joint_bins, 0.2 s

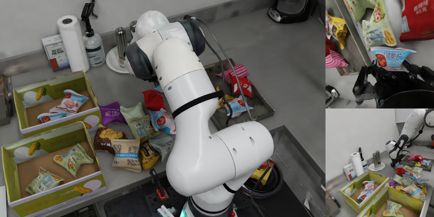R joints 3 65 -16 -79 -7 138 26, 665 -171 26, -13 -31 -94, 39 86 -33, 88. Camera -301 267 1103, 59 -25 -76, -40 -92 -1

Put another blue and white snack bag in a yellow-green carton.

127 128 129 129 127 127 128 255
